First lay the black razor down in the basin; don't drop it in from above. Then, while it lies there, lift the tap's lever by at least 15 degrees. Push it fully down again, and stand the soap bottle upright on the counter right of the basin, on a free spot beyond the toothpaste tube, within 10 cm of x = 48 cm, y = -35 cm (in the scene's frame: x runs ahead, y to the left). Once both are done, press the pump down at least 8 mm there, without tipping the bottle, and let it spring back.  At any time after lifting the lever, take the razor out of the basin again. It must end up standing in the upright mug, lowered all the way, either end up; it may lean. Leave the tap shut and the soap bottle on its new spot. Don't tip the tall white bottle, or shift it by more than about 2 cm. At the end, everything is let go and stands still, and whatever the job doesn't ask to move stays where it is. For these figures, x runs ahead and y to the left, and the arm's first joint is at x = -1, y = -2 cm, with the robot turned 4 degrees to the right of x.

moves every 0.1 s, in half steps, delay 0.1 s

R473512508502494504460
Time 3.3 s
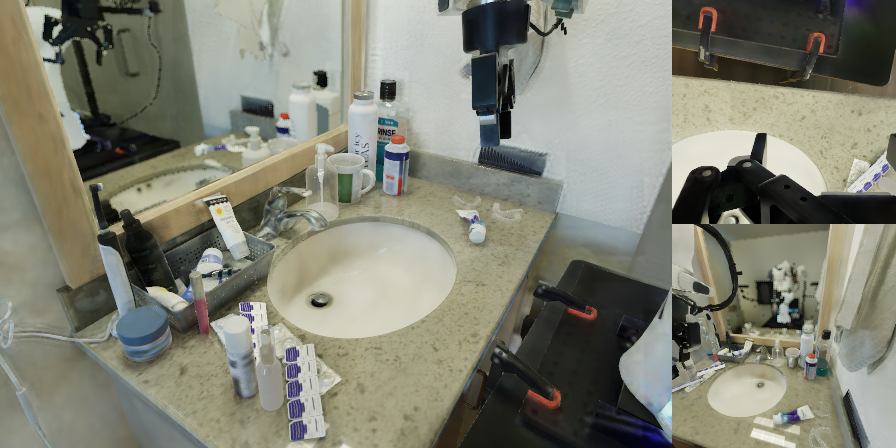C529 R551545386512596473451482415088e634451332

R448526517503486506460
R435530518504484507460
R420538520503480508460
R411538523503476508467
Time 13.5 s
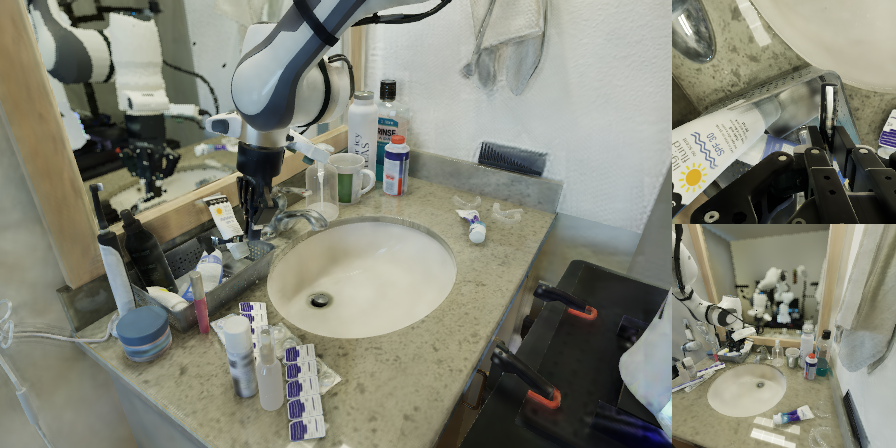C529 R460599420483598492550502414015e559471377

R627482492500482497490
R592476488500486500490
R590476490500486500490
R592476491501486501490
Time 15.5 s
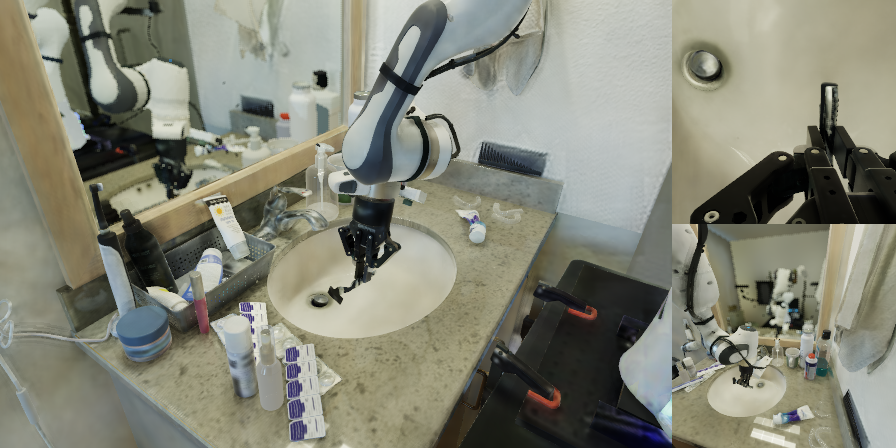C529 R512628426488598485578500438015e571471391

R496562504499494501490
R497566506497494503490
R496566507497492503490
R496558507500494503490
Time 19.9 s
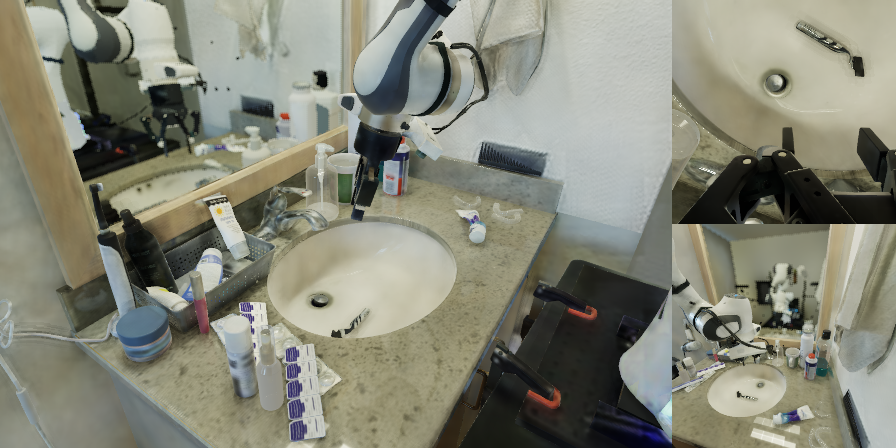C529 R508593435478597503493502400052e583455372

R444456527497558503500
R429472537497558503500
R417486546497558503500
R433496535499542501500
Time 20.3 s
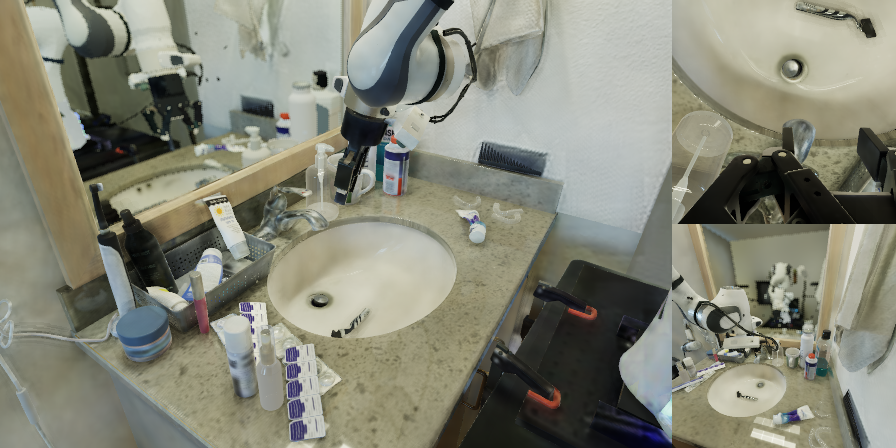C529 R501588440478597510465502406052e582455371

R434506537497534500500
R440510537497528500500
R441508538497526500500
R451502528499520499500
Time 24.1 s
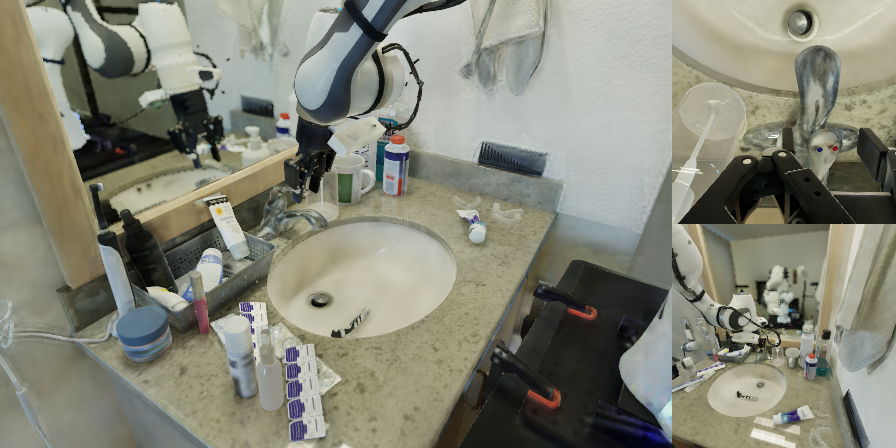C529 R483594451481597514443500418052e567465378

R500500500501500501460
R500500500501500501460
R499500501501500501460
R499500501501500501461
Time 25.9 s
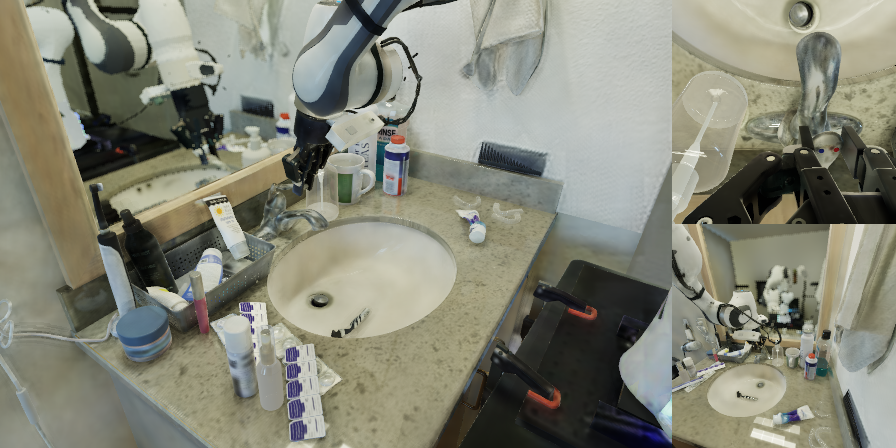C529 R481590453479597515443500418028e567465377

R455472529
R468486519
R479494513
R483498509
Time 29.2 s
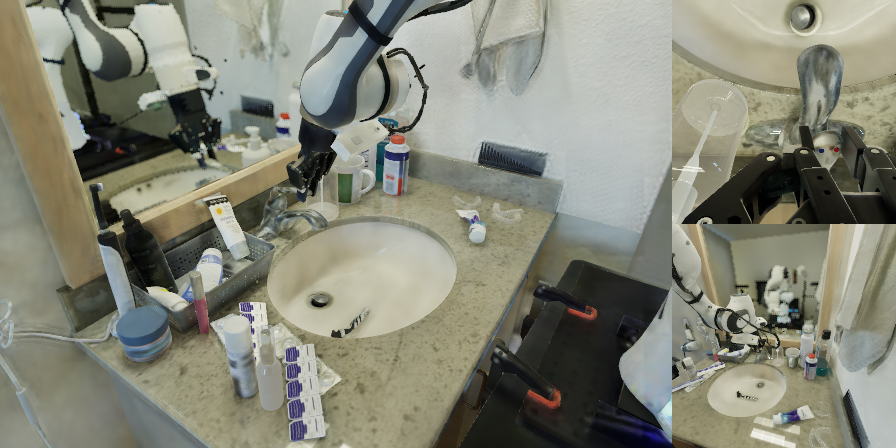C529 R483594452478596517443501418028e567465377

R513524495494500494535
R508500500494500494535
R502468507496500496526
R505418513497500497517
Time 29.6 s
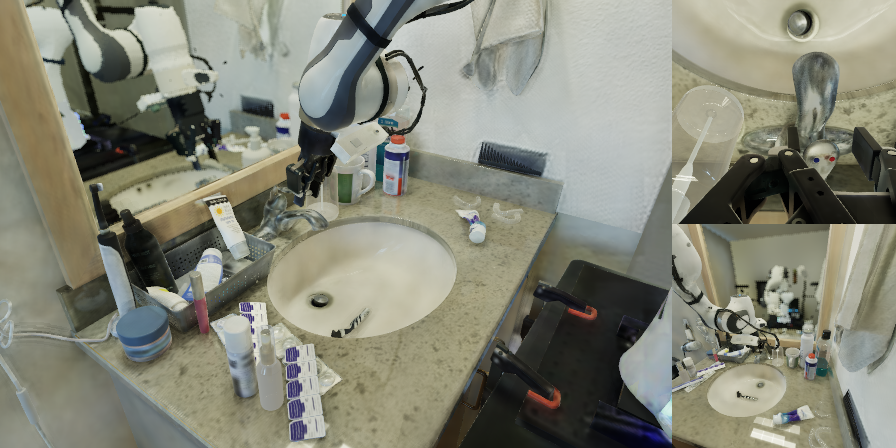C529 R483595450480597515443501418050e567465377

R512378511499502499507
R532360533499504499500
R548358554498508496500
R561402578498512496500
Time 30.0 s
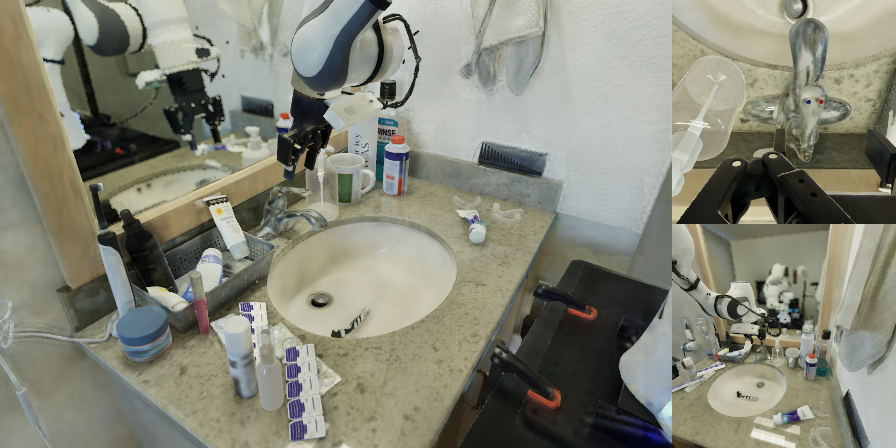C529 R480579453478597514443500418062e571461375

R563448591498514496500
R560486591498512496500
R551508580498510496500
R540514571498506496500
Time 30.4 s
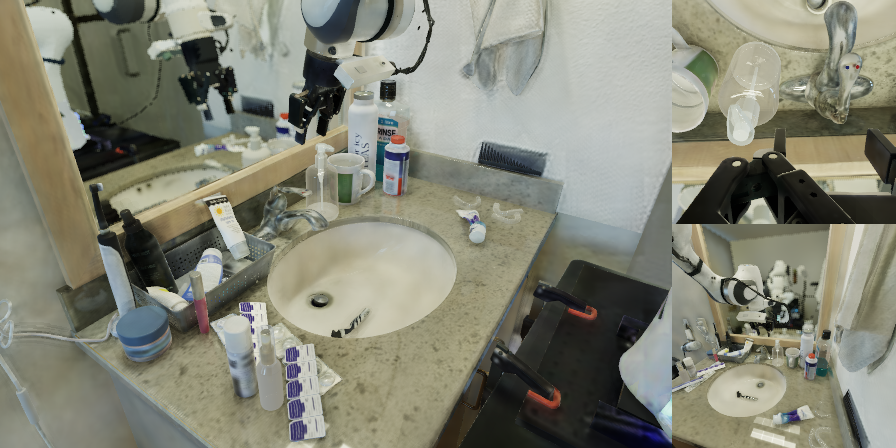C529 R487568464479597516438500421062e576459375

R531516563498504496500
R527514556
R525512549497502497500
R525512543
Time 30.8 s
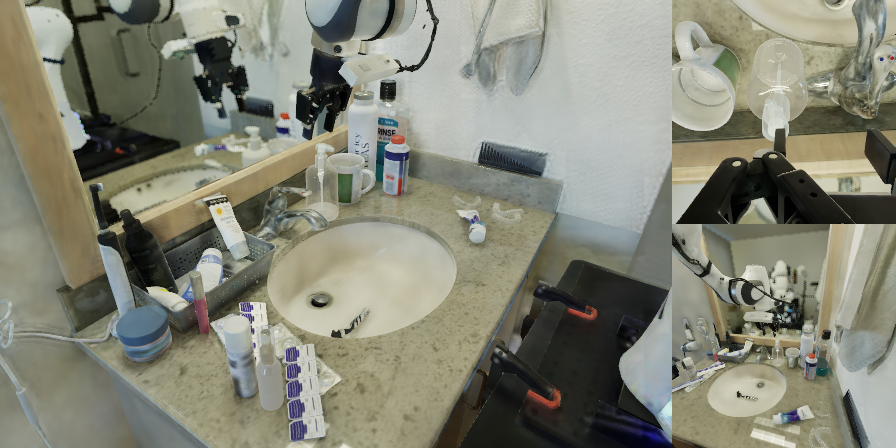C529 R489568471481597517436501423062e575460378

R523512539
R523510536497502497500
R523510536
R523510536
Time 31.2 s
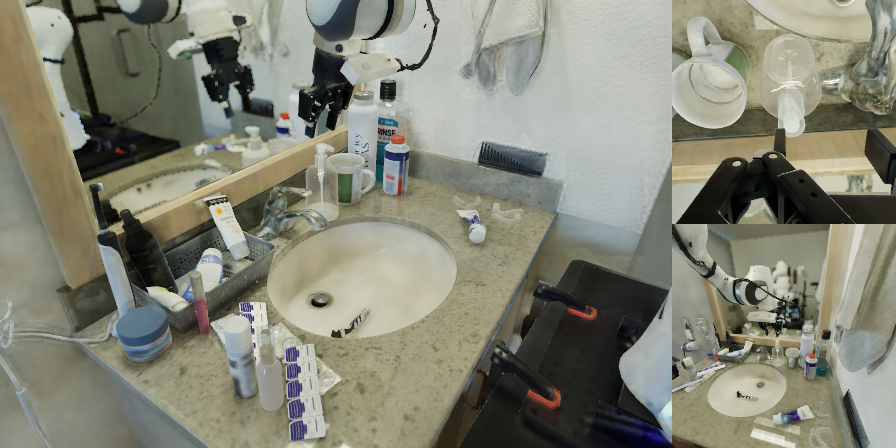C529 R490568475481597517435501424062e574462379

R522510532
R522512526
R520512519
R520512517
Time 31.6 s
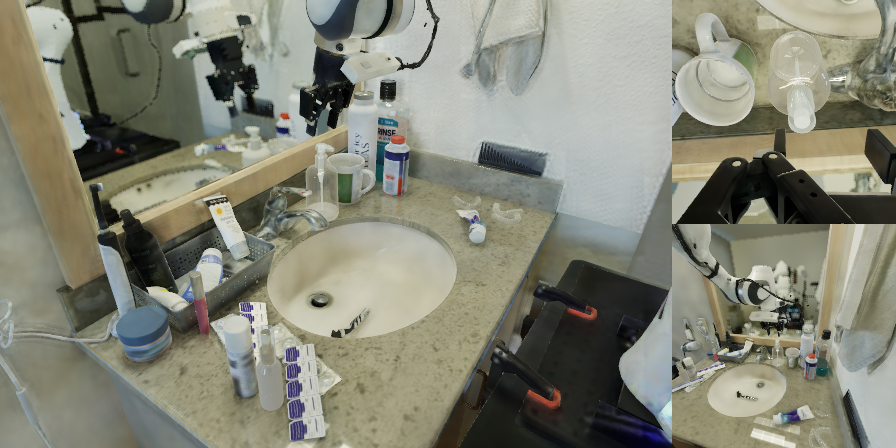C529 R491568477482597517435501424062e574462380

R519510515
R519510515
R517508514
R512506511
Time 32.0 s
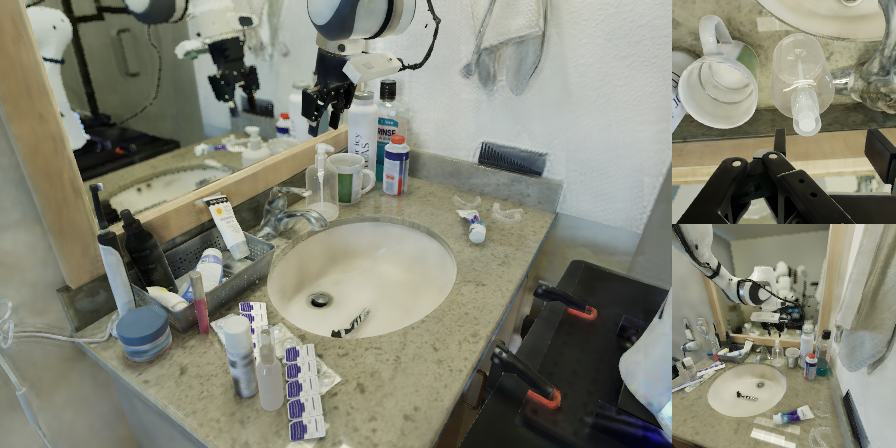C529 R492569478482597516435501424062e574463381

R504502504
hold
R497500497
R497498497
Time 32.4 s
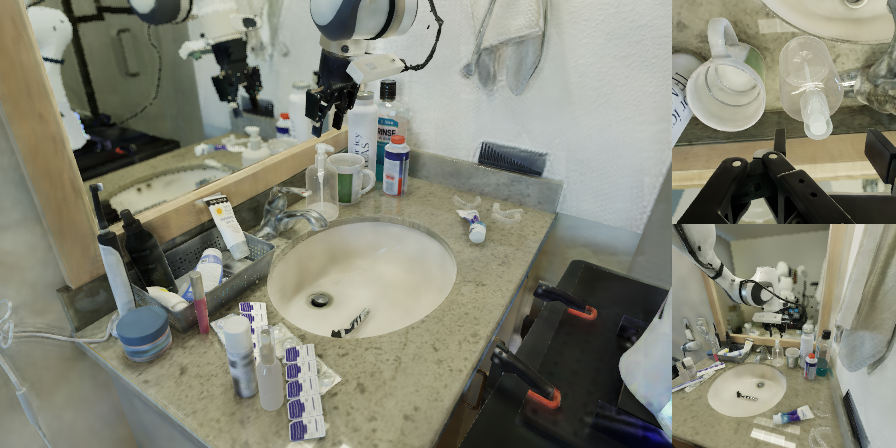C529 R494570479482597516435501424062e574463382

R498500496
R498500496
R498500496
R498500496
R498500496
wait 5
R497528503
R496552504
R495568509
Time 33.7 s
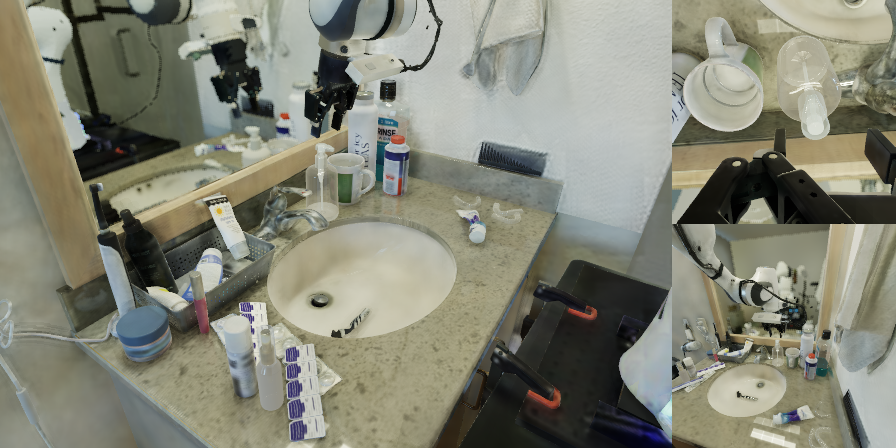C529 R493570479482597516435500424062e573463382

R492558511
R489552514
R488540516
R486534517504500504500
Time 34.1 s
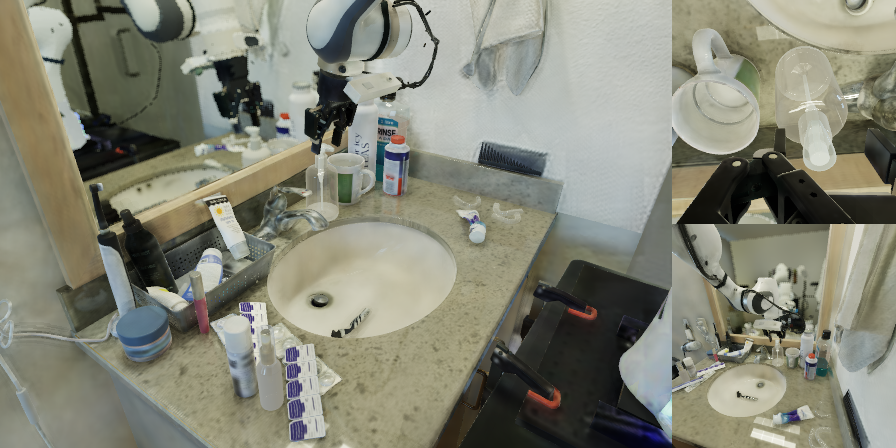C529 R493580478484598514435500424062e570467384

R488528519504500504500
R488524519
R488522519
R486520520
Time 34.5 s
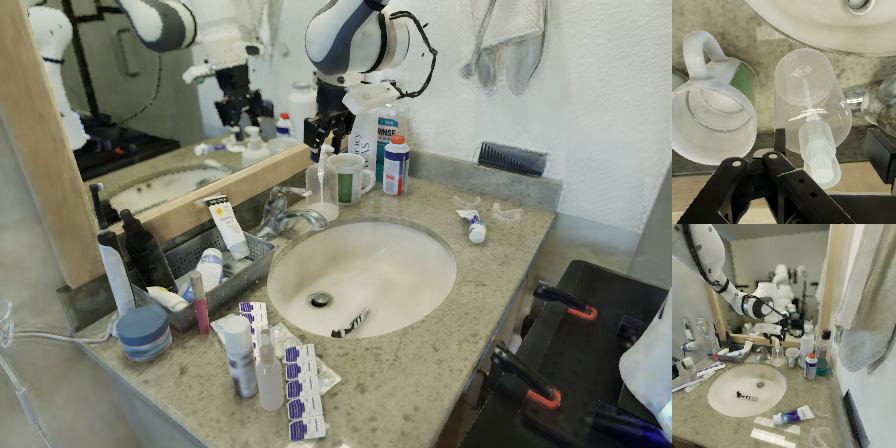C529 R492584479484598514434500425062e569469385

R486520520
R488520521
R489514520
R490510519
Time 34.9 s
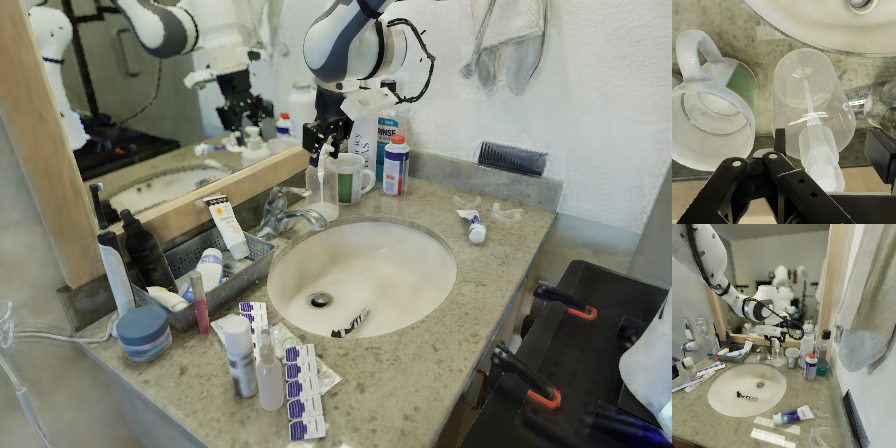C529 R492587479484598515434500425062e567470386

R492504517
R492500517
R493500516
R493500516
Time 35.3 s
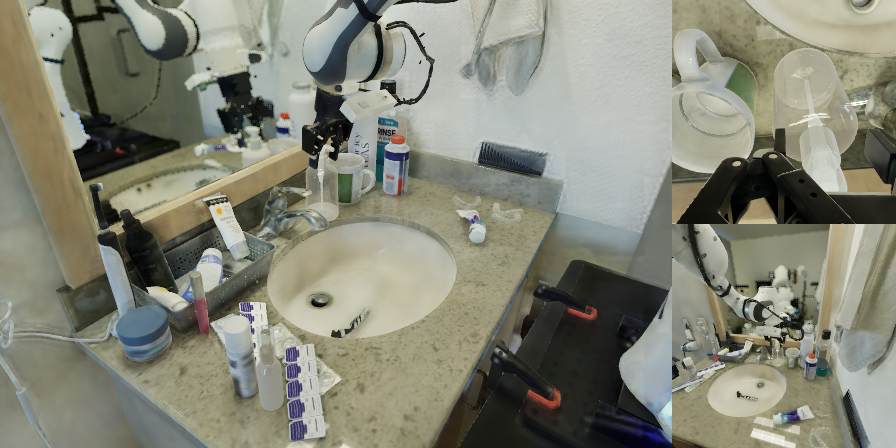C529 R491587479484598515434500425062e567471387

R495502514
R496502510
R497502506
hold
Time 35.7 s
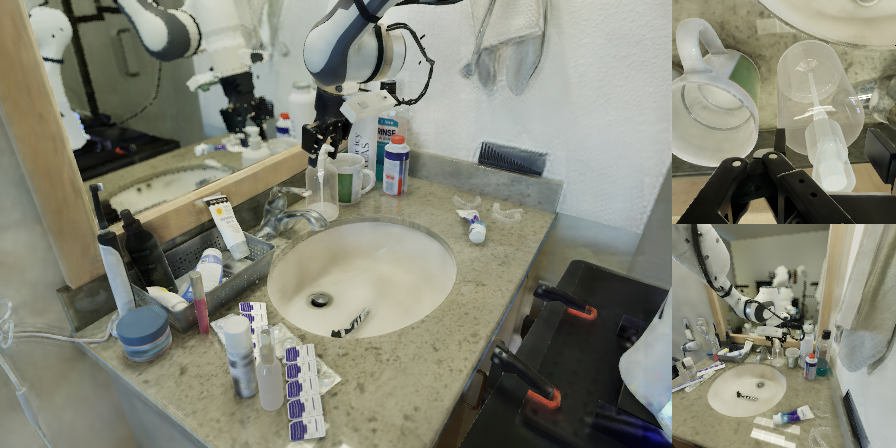C529 R491588481482597516434500425062e567471388

hold
hold
hold
hold
R501500499500500500460
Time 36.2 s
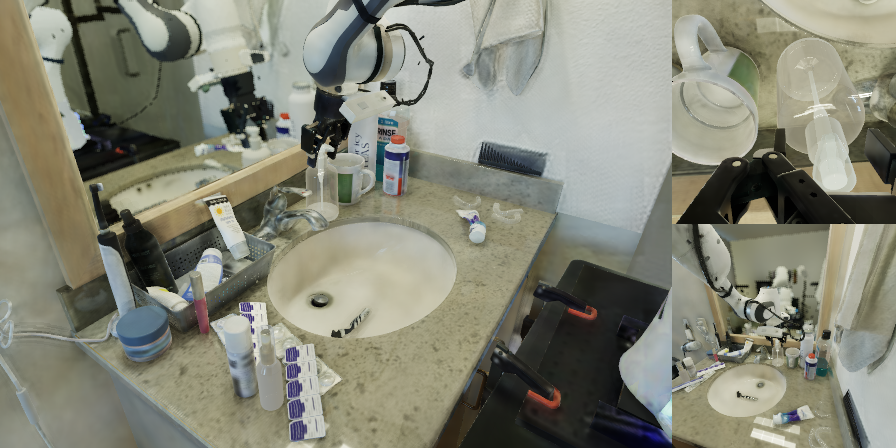C529 R490588482482597516435500424062e567472388

R501500499500500500460
R501500499500500500460
R501500499500500500460
R501500499500500500461
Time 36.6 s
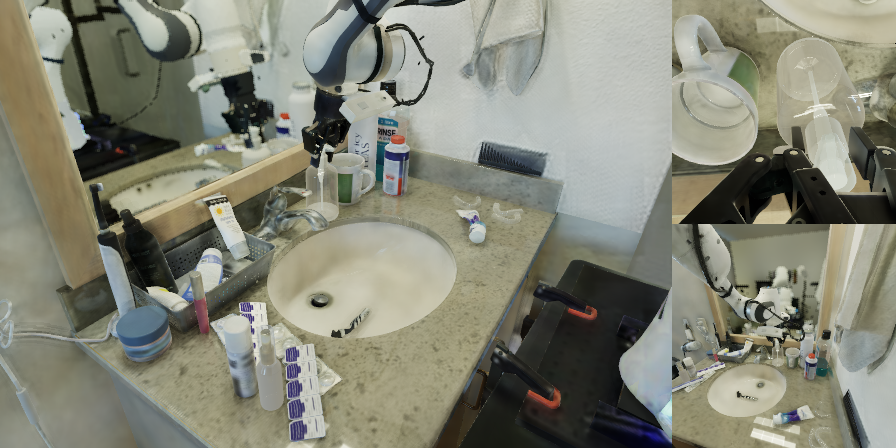C529 R490588482482597516435500424034e567472388

R501500499500500500471
R503500497500500500474
R503500497500500500474
R503500497500500500474
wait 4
R510468493500506500490
R520436488500510500490
R545436474500526500490
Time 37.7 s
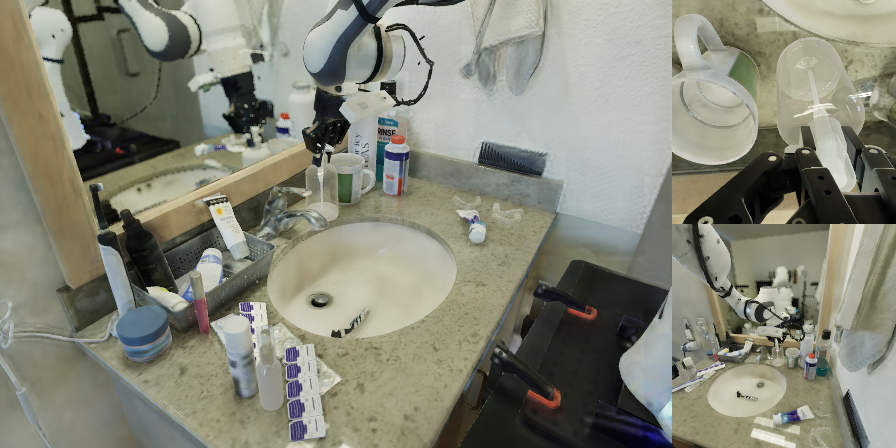C529 R490587482482597516434500425026e567471387

R570444456499542499490
R589462442497552497490
R598476433498556496490
R601482436500556497490
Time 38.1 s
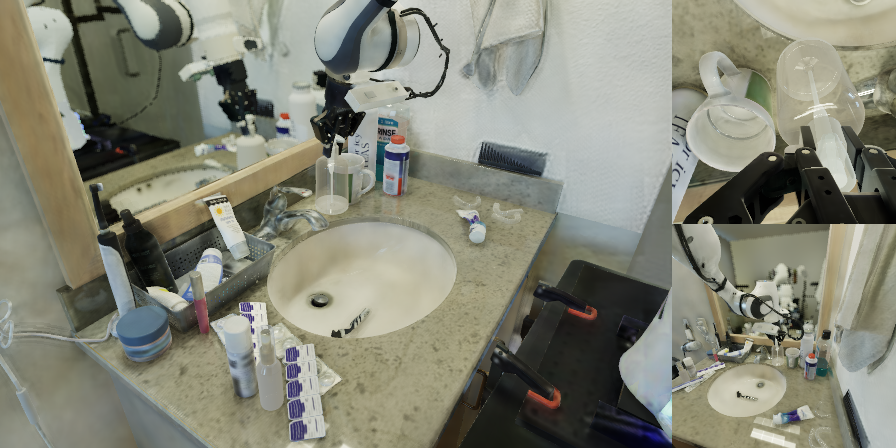C529 R498581478484597518422499437026e571465382

R601482441501556499490
R604482458501556499490
R607482475501554499490
R586482486503542500490
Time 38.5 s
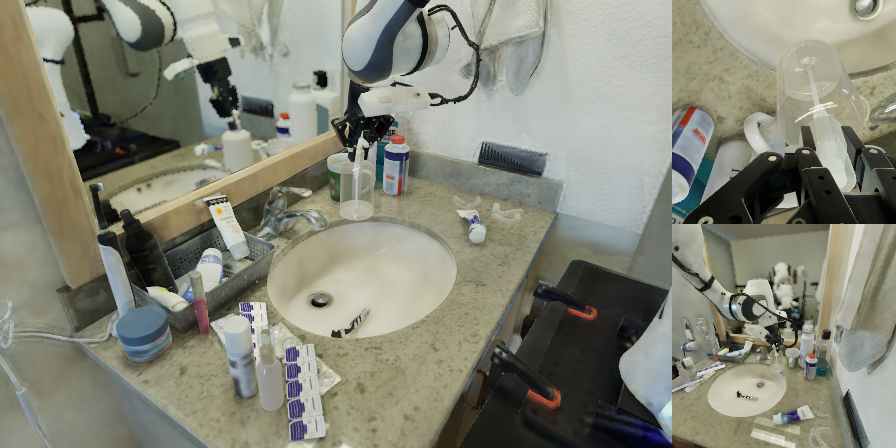C529 R510581473490597521410500457026e576459376

R582484504503538500490
R580486518503536500490
R585488529503536500490
R561488523503526500490
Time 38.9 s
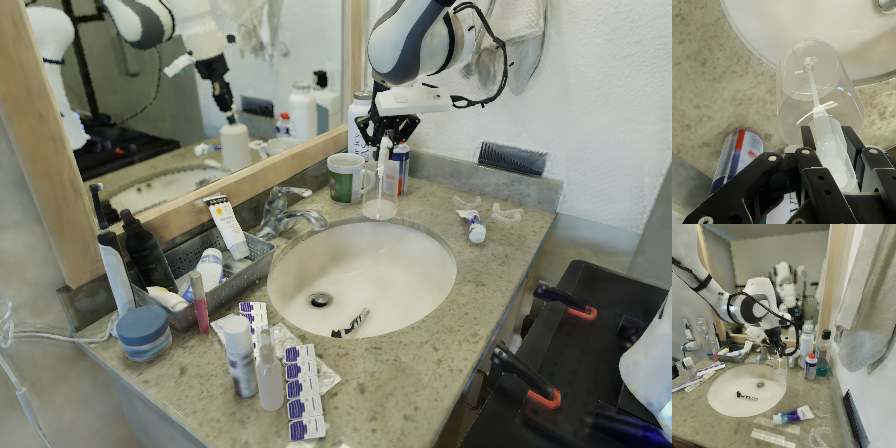C529 R525581474495597523402500478026e580456374

R560490530503524500490
R563490535503526500490
R575490547503528500490
R560490538503524500490
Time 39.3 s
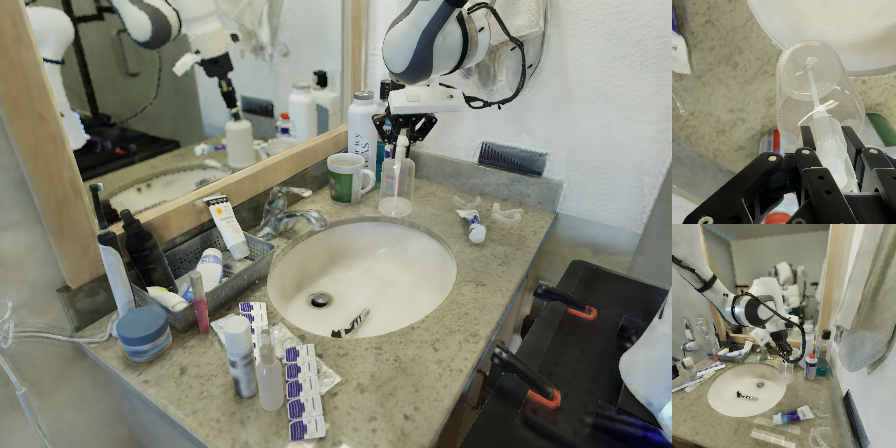C529 R535582478498597523401500489026e582456375

R560494541501524499490
R555496541501524499490
R552498541500524500490
R549500541500522500490
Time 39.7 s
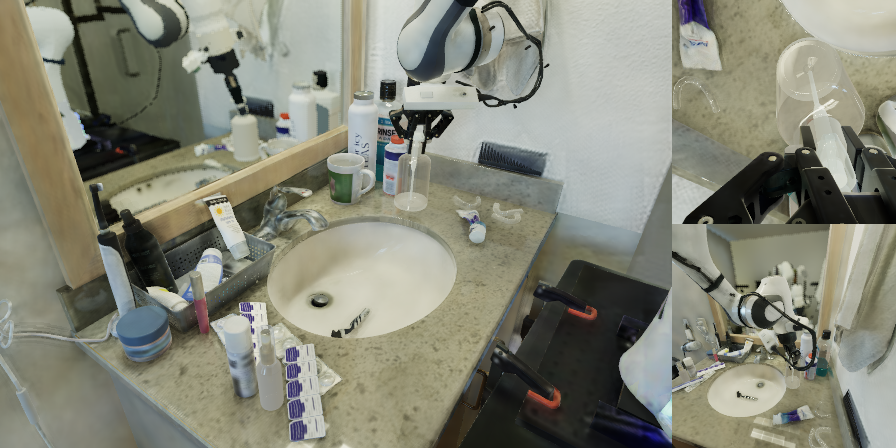C529 R545582483500597524400500499026e583456376

R532498533501516499490
R518506528501512499490
R506514525501510499490
R502518524501508499490
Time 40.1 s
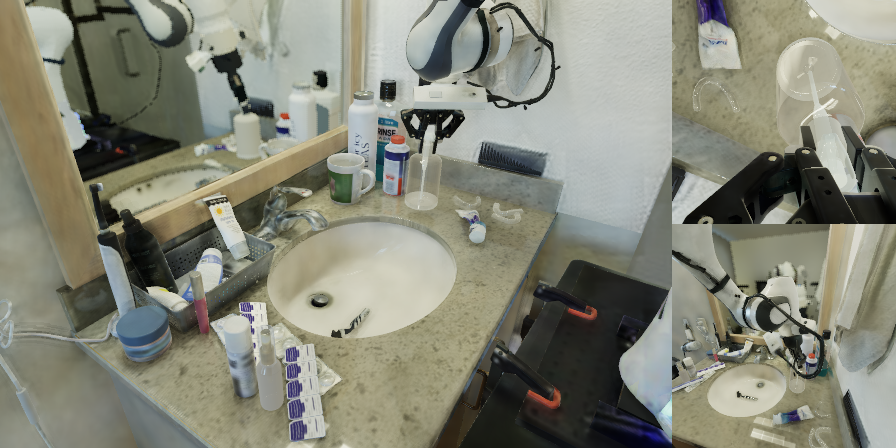C529 R550583486501597523400500505026e584457378

R502520524501508499490
R501516525501506499490
R498514523503506500490
R495512523
